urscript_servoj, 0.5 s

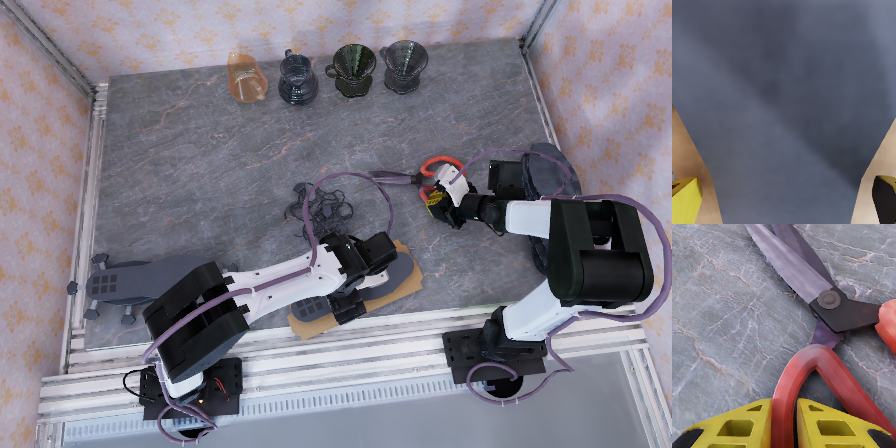R joints -9 99 32 6 -42 -44, 324 -243 13, 46 60 -65, 75 -66 -8, 10. L joints -62 113 74 -53 0 7, 142 -6 23, -1 3 -100, -95 -30 0, 83. Camera -4 3 878, 33 -2 -94, -11 -99 -2
servoj([-0.1600, 1.7277, 0.5635, 0.1046, -0.7271, -0.7722]) # right
rq_move(227) # right
servoj([-1.0862, 1.9708, 1.2841, -0.9170, -0.0050, 0.1219]) # left
rq_move(28) # left

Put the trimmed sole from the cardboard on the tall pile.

servoj([-0.1676, 1.7026, 0.5677, 0.0752, -0.7046, -0.7707]) # right
rq_move(189) # right
servoj([-1.0860, 1.9229, 1.3516, -1.0928, -0.0126, 0.1280]) # left
rq_move(25) # left
